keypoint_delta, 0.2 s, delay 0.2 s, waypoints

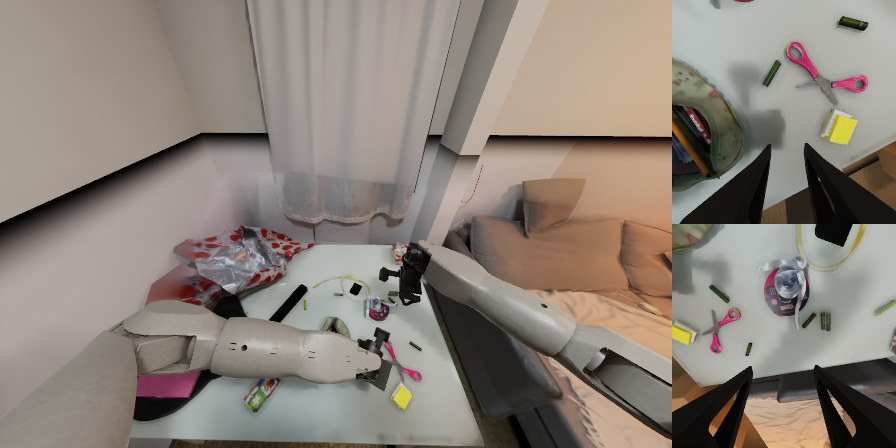R 256 650 419, 0 100 0, 24 0 97, 72. L 115 732 206, 21 96 16, 86 -10 -51, 38. Base. Camera 813, 0 61 79, 100 0 0

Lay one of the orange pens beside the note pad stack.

R499501500501499494503500503 L458490521496499507512501489 B500500500
